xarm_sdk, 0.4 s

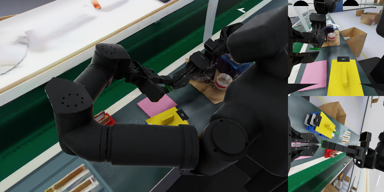R 327 -43 160, 13 89 -44, 98 -4 21, 7. L 327 -4 179, -14 -74 -66, 19 64 -75, 25. Camera -56 497 862, 47 -44 -77, -69 -73 0
right.set_servo_cartesian([327.3, -43.0, 159.6, 154.1, -61.0, 110.5])
right.set_gripper_position(57)
left.set_servo_cartesian([326.5, -3.9, 178.8, -131.5, 3.0, 166.4])
left.set_gripper_position(194)

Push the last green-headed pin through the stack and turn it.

right.set_servo_cartesian([327.2, -42.9, 159.8, 154.2, -61.0, 110.4])
right.set_gripper_position(0)
left.set_servo_cartesian([325.8, -1.8, 176.8, -131.5, 2.6, 166.4])
left.set_gripper_position(0)
